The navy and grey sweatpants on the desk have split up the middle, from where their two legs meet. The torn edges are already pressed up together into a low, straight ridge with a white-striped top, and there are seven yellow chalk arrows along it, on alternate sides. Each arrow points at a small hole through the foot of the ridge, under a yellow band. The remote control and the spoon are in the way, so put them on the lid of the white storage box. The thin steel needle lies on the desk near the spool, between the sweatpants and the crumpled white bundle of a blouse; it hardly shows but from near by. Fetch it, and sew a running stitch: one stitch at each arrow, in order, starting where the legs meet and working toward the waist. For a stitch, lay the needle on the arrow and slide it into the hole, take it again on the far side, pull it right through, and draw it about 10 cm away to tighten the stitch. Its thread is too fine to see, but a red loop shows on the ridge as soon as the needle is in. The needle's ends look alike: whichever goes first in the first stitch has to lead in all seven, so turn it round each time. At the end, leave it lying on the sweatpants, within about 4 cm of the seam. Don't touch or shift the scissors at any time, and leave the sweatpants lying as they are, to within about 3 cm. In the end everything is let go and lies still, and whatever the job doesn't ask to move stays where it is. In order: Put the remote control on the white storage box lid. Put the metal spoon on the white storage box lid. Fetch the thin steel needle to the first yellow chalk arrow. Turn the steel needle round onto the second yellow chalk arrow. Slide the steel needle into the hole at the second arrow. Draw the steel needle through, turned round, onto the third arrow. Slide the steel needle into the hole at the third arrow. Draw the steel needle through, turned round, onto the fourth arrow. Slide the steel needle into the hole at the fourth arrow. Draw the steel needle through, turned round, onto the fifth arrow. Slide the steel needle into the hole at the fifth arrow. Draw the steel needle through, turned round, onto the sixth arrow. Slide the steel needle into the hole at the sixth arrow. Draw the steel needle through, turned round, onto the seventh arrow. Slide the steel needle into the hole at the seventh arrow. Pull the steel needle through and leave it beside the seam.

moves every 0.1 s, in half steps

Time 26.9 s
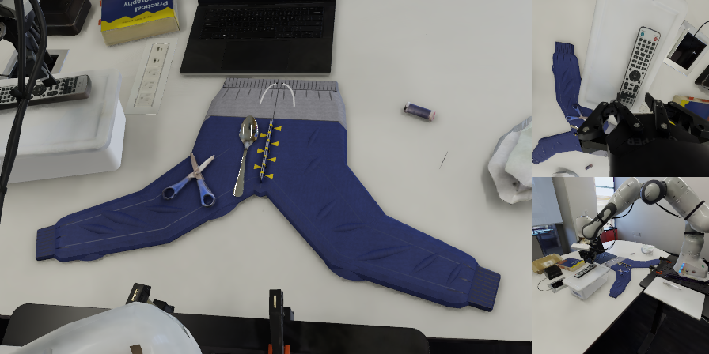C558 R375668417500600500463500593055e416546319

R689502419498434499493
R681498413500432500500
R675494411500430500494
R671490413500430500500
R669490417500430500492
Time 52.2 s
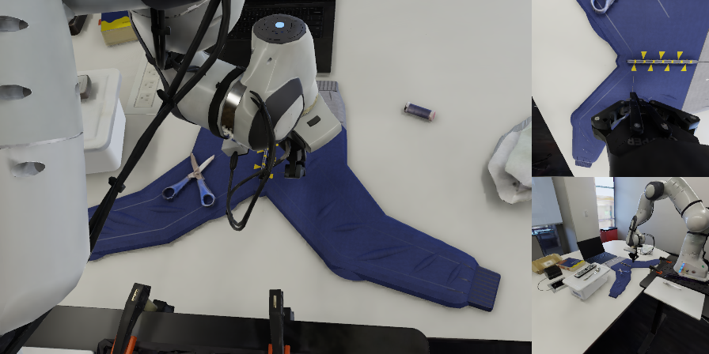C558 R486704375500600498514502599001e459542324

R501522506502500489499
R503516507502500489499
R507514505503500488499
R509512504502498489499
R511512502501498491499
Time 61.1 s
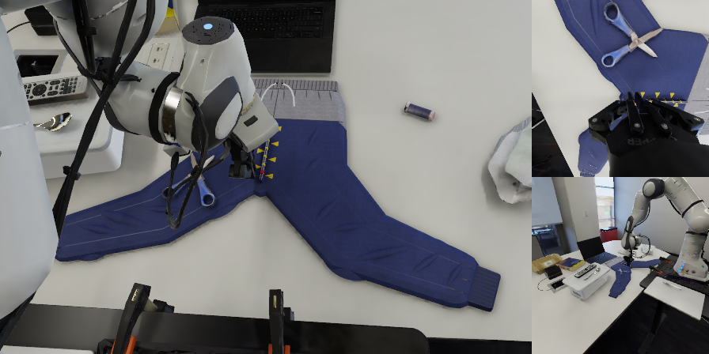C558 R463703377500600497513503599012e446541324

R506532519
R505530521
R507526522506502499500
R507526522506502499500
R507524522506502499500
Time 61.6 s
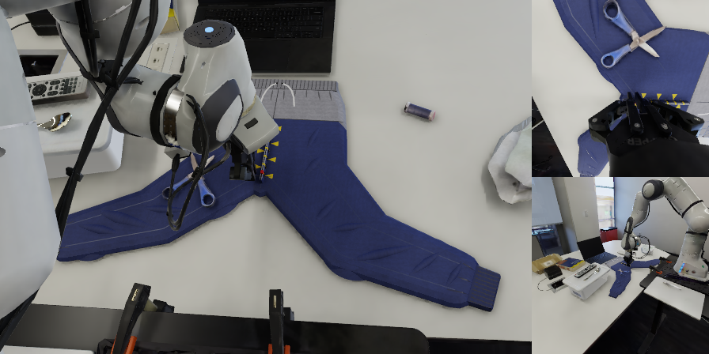C558 R463705376500600497513503599012e446542325

R508524520506502499500
R506522519506502499500
R506522519506502499500
R506522519506500499500
R507522522506500499500
R506520516
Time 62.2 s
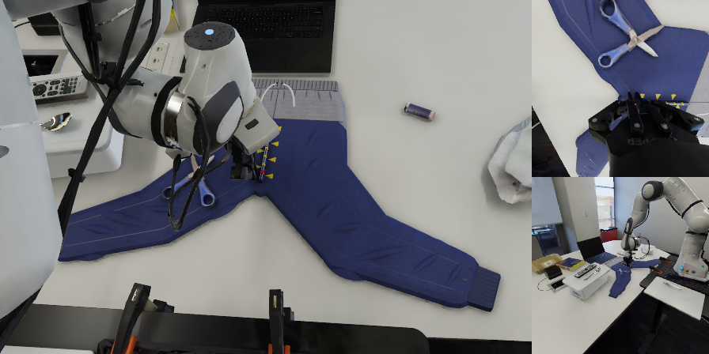C558 R463706378500600498513502599012e446543326

R504516512
R503508507
R502502504
R501496503
R500494500
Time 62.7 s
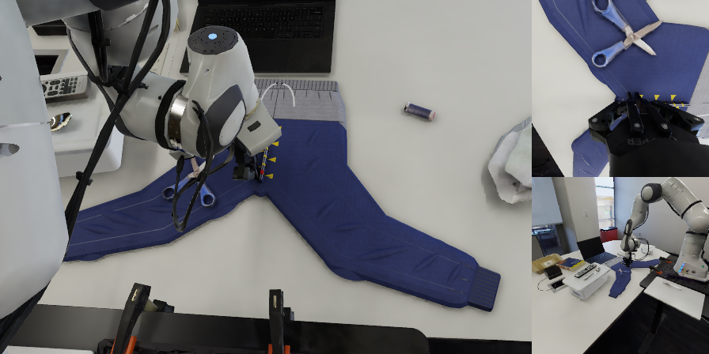C558 R464708379500600499514501599012e447546327

R499496497
R498496496
R498496496
R498496496
R501496496
R501496496
R501496496
R493496495
R487494498
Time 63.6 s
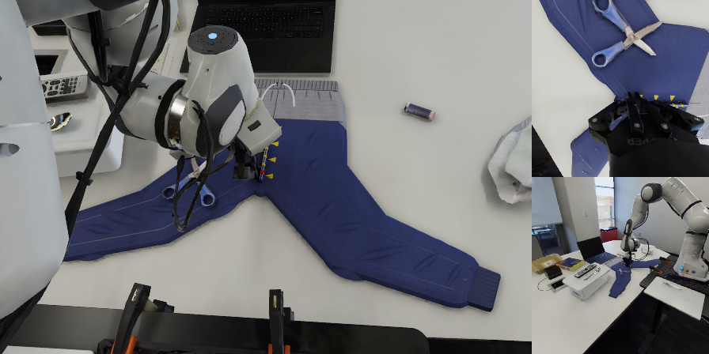C558 R464708380500600499513501599012e447546327

R488498497
R489502498
R494502498
R497502498
R497502498
R497502498
R497502498
R497502498
R498504496
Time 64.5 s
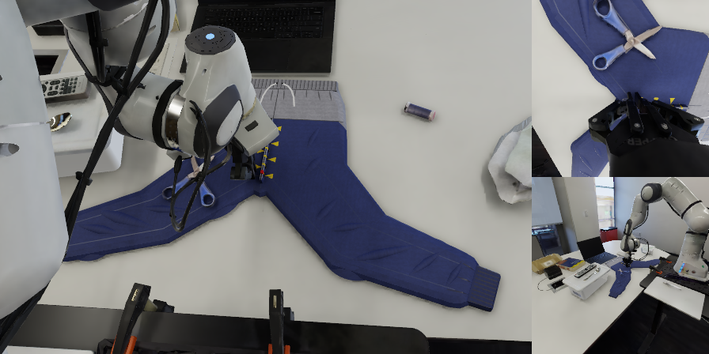C558 R462708380500600499513501599012e447546327

R499504497
R501502496500502500488
R502502497500502500488
R502502497500502500491
hold
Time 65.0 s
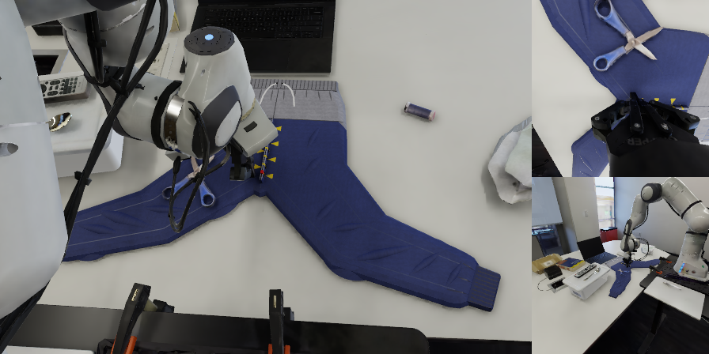C558 R462709379500600499513501599001e446546327

R503494499
R502488501
R497488501
R492486502
R483486503
R476486503
R465484505
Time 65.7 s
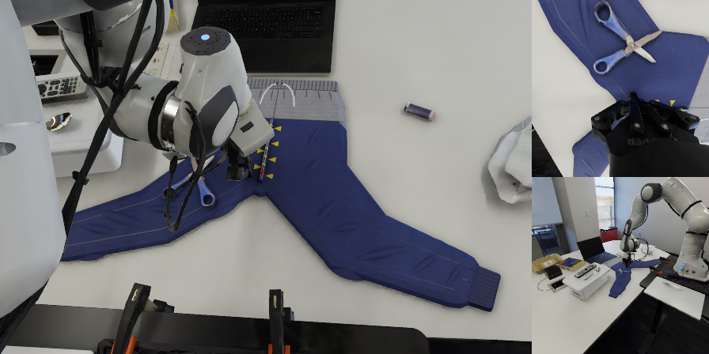C558 R460709379500600499514501599001e445546327

R459484506
R451476508
R447470510
R450460509501498498500
R453452509
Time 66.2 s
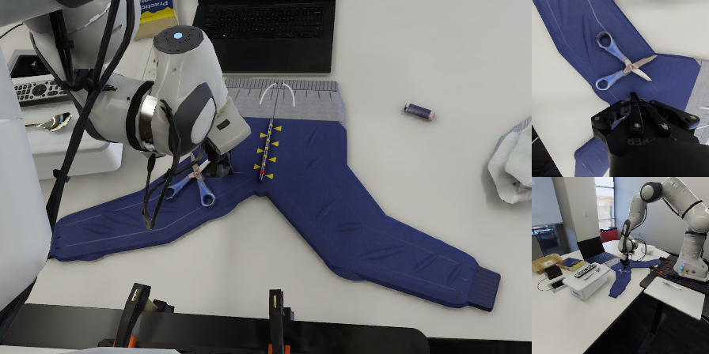C558 R451707381500600500513500599001e440545326

R458452508498458499500
R462452506497418501500
R467456506497386501500
R471458504497372501500
R468460505496366502500
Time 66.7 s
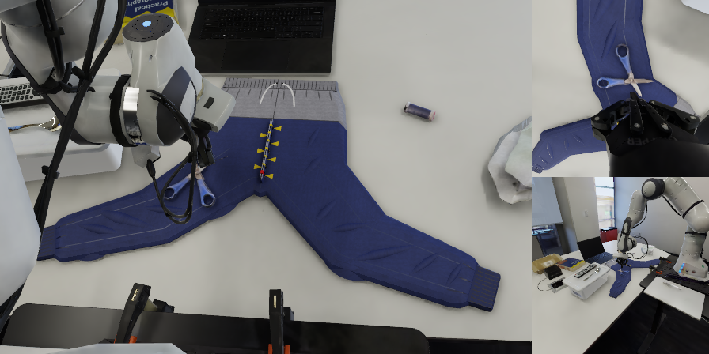C558 R442702384501600501461499592001e438542324

R468460505496364502500
R478464504496362502500
R488466504497362501500
R512474501497362501500
R532482500497362501500
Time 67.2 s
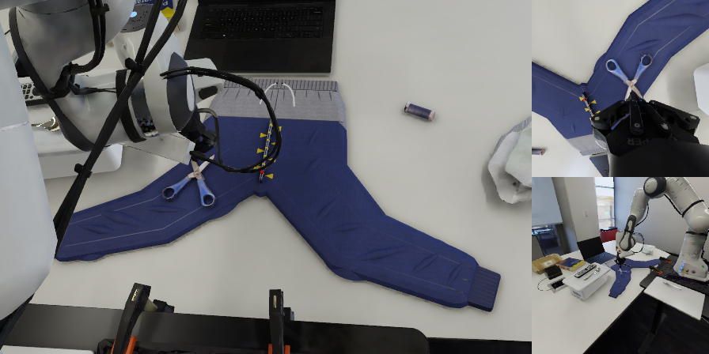C558 R438699385500600501405500531001e445539323

R550488498497360501500
R562492499498360499500
R565494501498360499500
R564498502500360500500
R560502505500360500500
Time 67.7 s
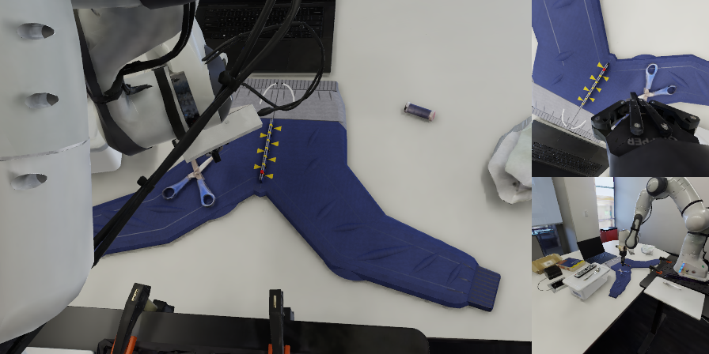C558 R449699383500600500415500447001e460540322

R560506507500360500500
R558514511500366500500
R556518514500370500500
R549528517500402500500
R542538517502432501500
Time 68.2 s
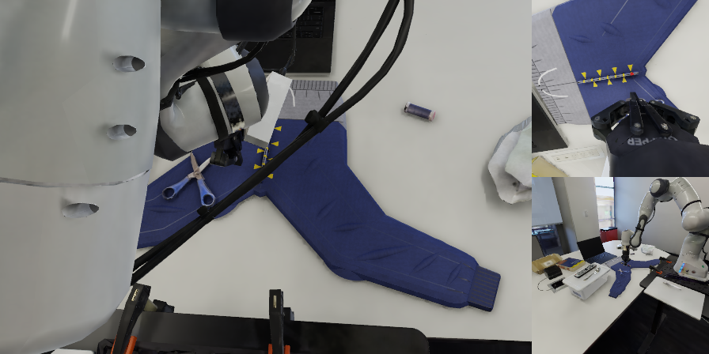C558 R458702382500600499473499404001e473543321

R529536518503462499500
R519532518503478499500
R513524521503486499500
R513516523503490499500
R513510523504490498500
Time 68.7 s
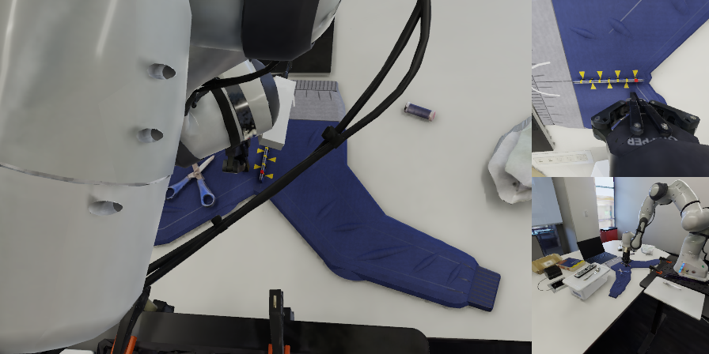C558 R460707382499600498483498401001e476547322

R514508522504492498500
R514504519504492498500
R514502519504492498500
R514502519504492498500
R514502519504492498500
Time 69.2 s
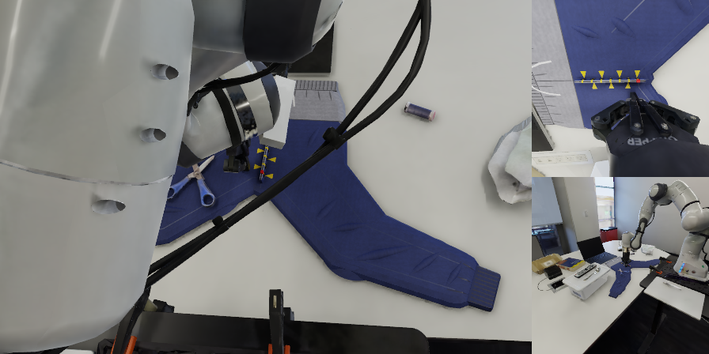C558 R460707383499600499485499401001e476548322

R513502516503494499500
R510502510
R505502503
hold
R494500498
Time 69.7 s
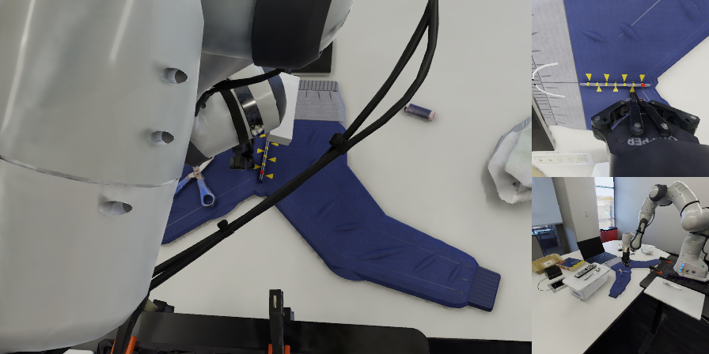C558 R462708384500600500487500401001e477549322

R493498500
R496498499
hold
hold
R502498497
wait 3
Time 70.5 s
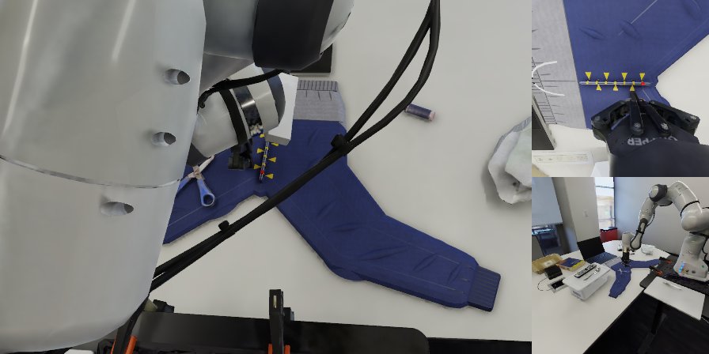C558 R462708384499600500487500401001e478549322

hold
R500498500501502498514
R500498500501502498512
R493498500501502498509
R484496501
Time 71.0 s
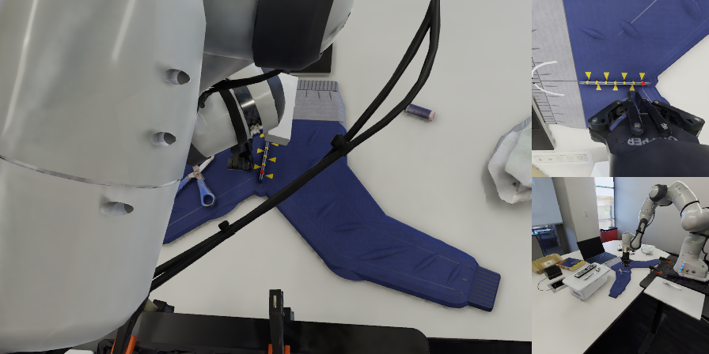C558 R462708384499600500487500401012e477549322

R469496503
R457496507
R448498508
R448498508
R461500507
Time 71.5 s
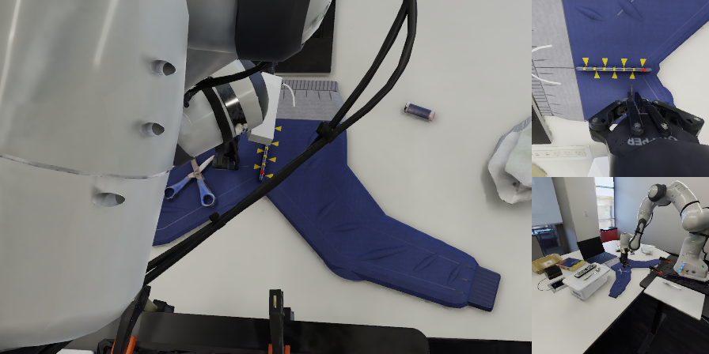C558 R454707385499600500487500401012e474549324

R477502506
R491502506
R501504506
R504504505
R504504505
R504504505
R504504505
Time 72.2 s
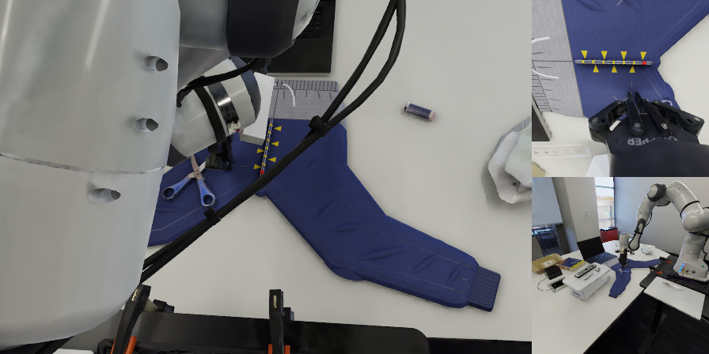C558 R452707385499600500487500401012e472549324

R502504504
R501504503
R498504503
R498504503
R498502503
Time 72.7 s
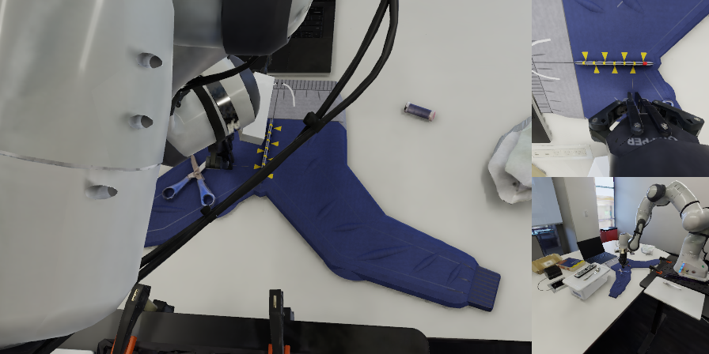C558 R452708386500600500486500401012e471549325

hold
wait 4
R500504500
R500508500
R500508500
R500508500
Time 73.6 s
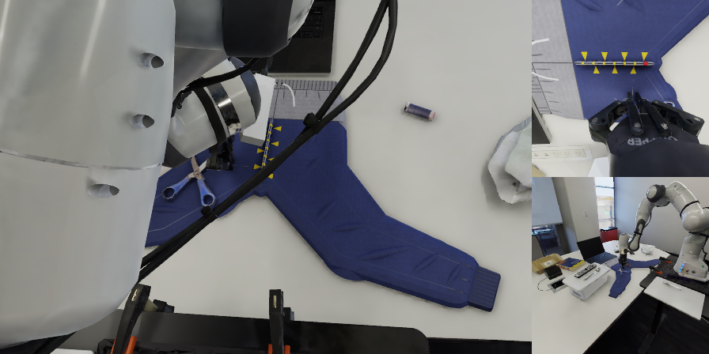C558 R452709386500600500486500401012e471550325

R499504502
R499504502
R499504502
R500506500
R500506500
R499506502
R499506502500500500488
R499506502500500500488
R500504500500500500491
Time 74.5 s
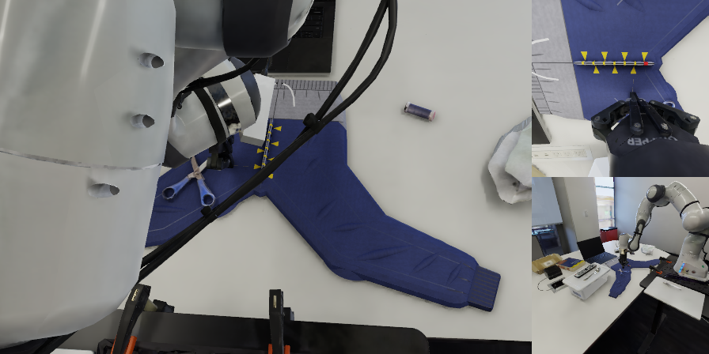C558 R452709386500600500486500401001e471550325

hold
R500496500
R499490502
R499490502501500503499
R501490503501500506499
R501490503502500508499
R499490502500500510499
R497492501499498512499
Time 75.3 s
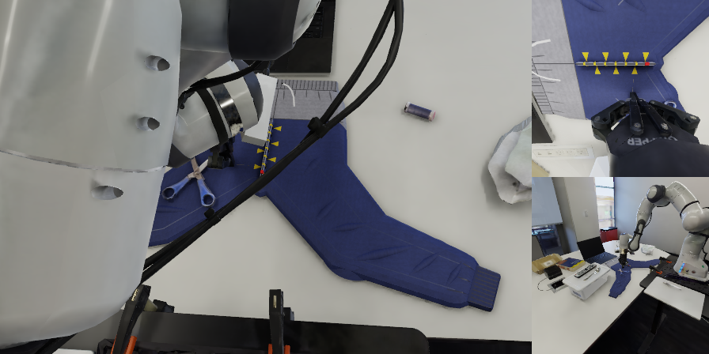C558 R452709386498600501485501401001e473550325

R497492501499498512499
R496492499499498509499
R496494499499498509499
R496494499498498506499
R497494498498498506499
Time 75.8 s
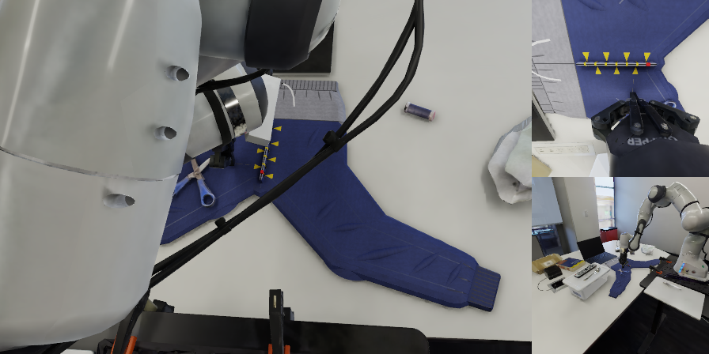C558 R452708387495600501486501401001e476551324

R497494498
R497496498
R498496496
R498496496
R498496496
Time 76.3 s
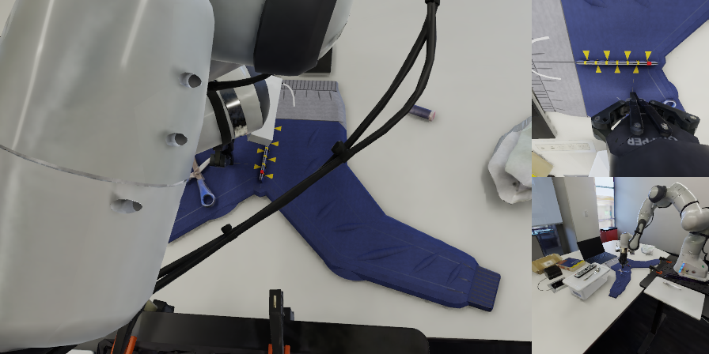C558 R452708387493600501486500401001e477551323

R501496496
R502498497
R504498498
R504496498
R504496498
R503498495
R505498493
R506498495
R507498493
R510498492
R513498492
R520498492
R528498490
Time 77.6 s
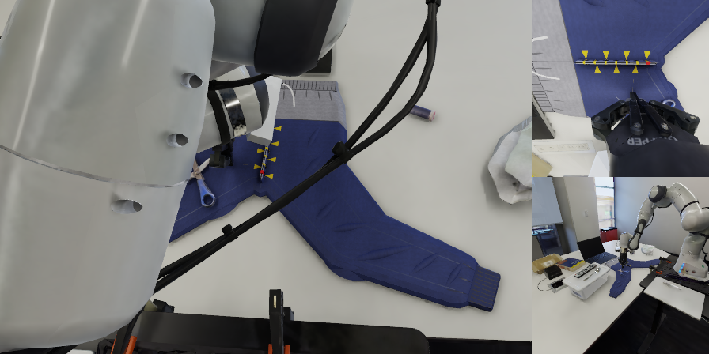C558 R452708386493600501486500401001e478551323

R534498489
R540498488
R540498488
R538498487
R531498487
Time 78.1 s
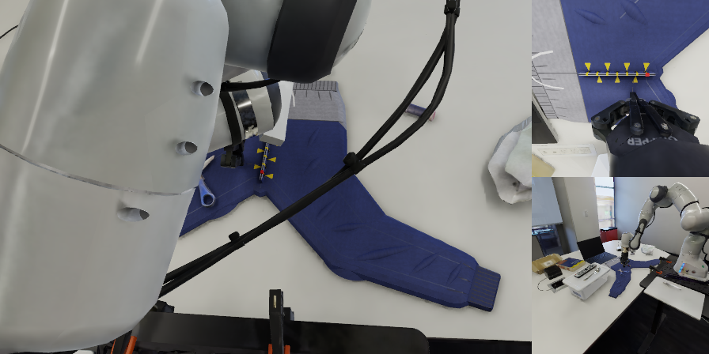C558 R457708386493600501485500401001e480551322

R523498487
R515498489
R511498488
R508498488
R508496488
R508496488
R508496488
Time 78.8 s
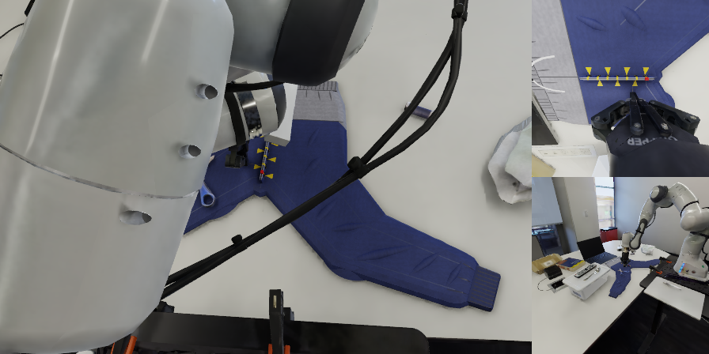C558 R459708386493600501486500401001e481551321

R507496490
R505496493
R502496497
hold
R496496502
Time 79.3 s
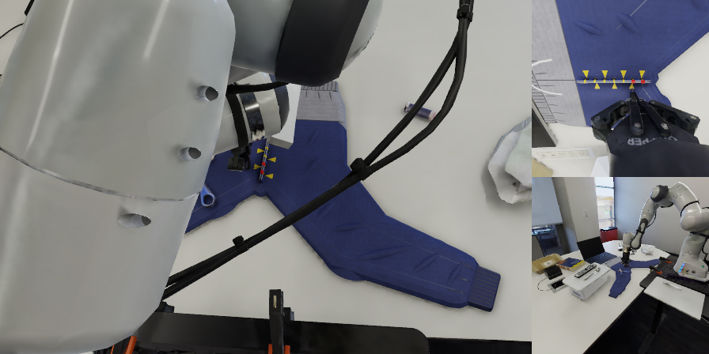C558 R460708384493600500486499401001e482551321

R497498505
R497498505
R497500505
R497500505
R497500505
R498500503
hold
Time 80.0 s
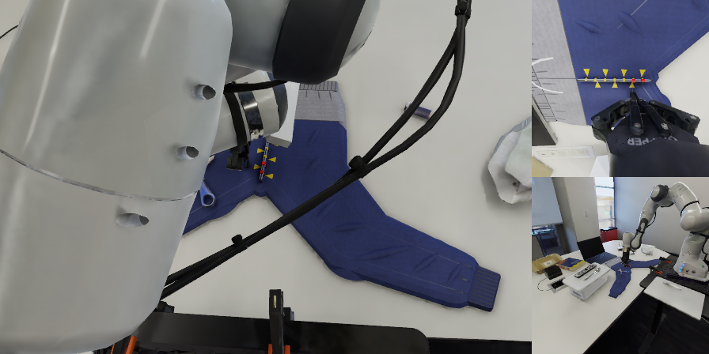C558 R460707384494600500486499401001e481550321

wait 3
R506502502
R512502501
R519502501
R524500500
R524500500
R526500501
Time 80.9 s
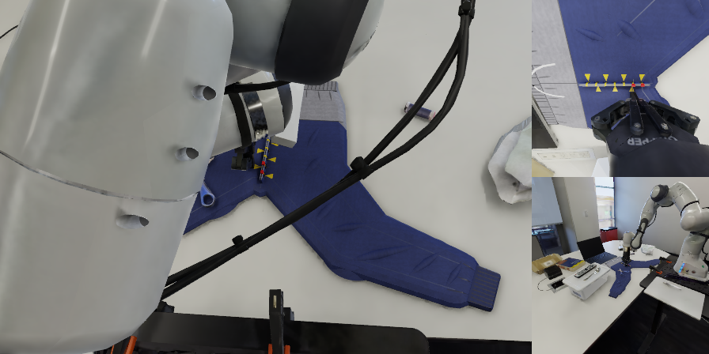C558 R463707384494600500485499401001e482550320

R520502499
R516502499
R509502501
R504502501
R502502501501496503514
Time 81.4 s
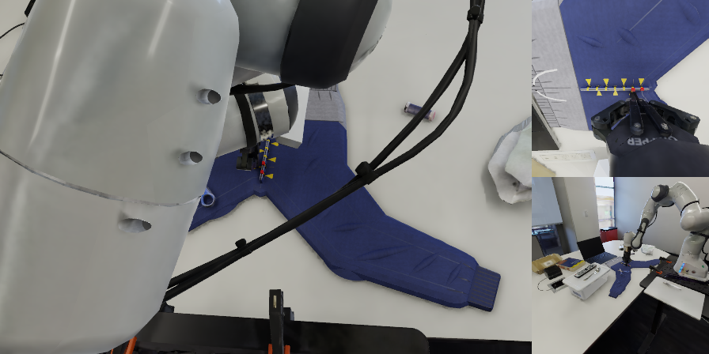C558 R465707384495600500485499401002e483550320

R502502501501496503511
R502502501501498503509
hold
hold
R493502503
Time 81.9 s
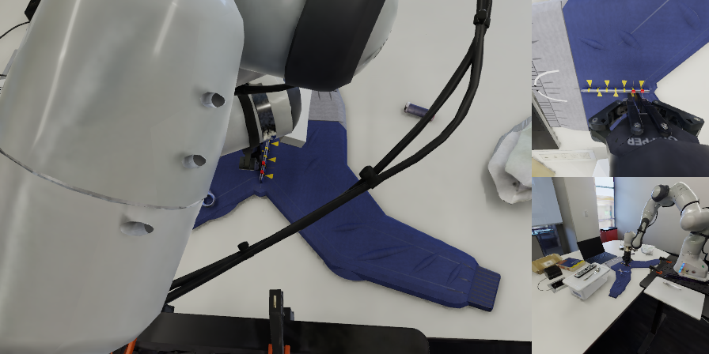C558 R466707384494600501486500401012e484550319

R494502501
R496504499
R497506498
R498506499
R497490501498500499500
